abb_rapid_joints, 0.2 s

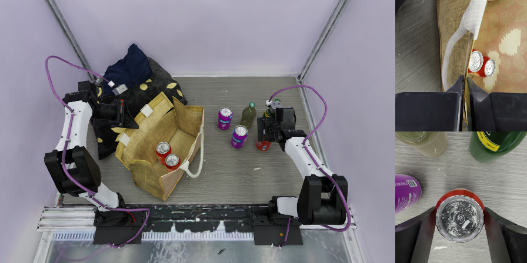R joints -1 74 45 -21 -3 -5, 325 -301 100, 65 4 -76, 9 -100 2, 66. L joints 12 92 83 -70 52 25, 307 242 210, 27 -75 -60, -42 -66 63, 4. Camera -175 -2 971, 51 0 -86, 0 -100 0
T_ROB_R: MoveAbsJ [-0.6,73.7,45.4,-21.0,-2.7,-4.5], vmax, fine, tool0;
T_ROB_R: g_MoveTo 65.5;
T_ROB_L: MoveAbsJ [11.5,92.2,83.0,-70.4,51.6,25.5], vmax, fine, tool0;
T_ROB_L: g_MoveTo 4.0;

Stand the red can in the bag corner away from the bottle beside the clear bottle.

T_ROB_R: MoveAbsJ [0.0,73.5,44.0,-16.3,-5.0,-4.9], vmax, fine, tool0;
T_ROB_R: g_MoveTo 24.0;
T_ROB_L: g_MoveTo 0.0;
